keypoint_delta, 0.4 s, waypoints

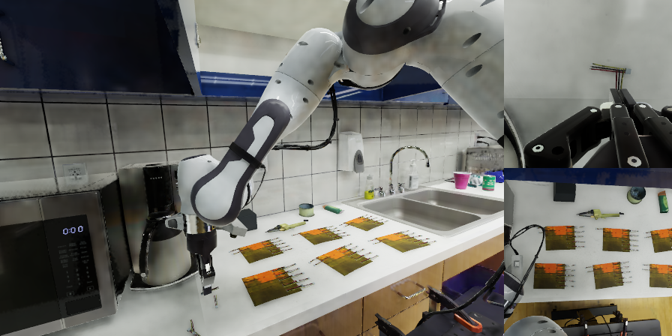R -137 374 484, 0 100 0, 40 0 -92, 5. Camera 424, -1 13 99, 100 5 0

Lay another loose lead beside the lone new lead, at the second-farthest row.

R606502619502500496497500504
